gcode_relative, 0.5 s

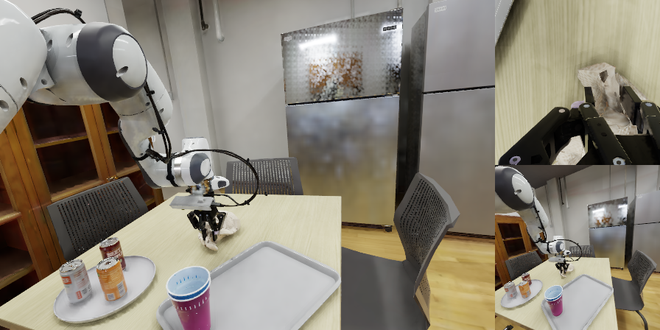R 673 59 48, 0 0 -100, -2 100 0, 34. Camera -20 -358 490, 91 33 -25, 31 -94 -11

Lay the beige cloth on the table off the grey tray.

G91 G1 X-0.3 Y-0.4 Z0.1 A-0.1 B-0.1 C0.0 S83.1
